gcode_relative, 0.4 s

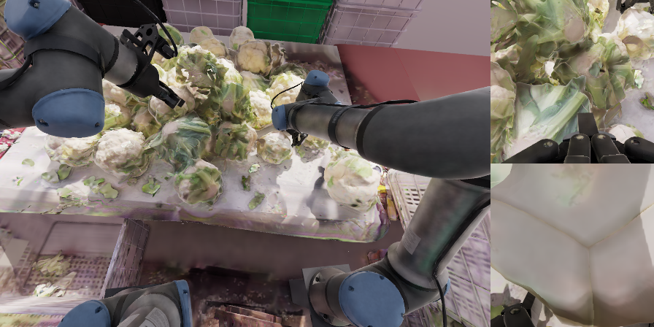R 579 -260 16, -14 17 -97, 78 63 0, 69. L 503 120 344, 34 -40 -85, -77 -64 0, 0. Camera 70 2 757, 49 -9 -87, -9 -99 5

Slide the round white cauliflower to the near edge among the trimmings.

T1 G91 G1 X-33.3 Y25.3 Z0.5 A1.4 B1.1 C8.3 S69.6
T2 G91 G1 X0.0 Y0.0 Z0.0 A0.0 B0.0 C0.0 S0.6
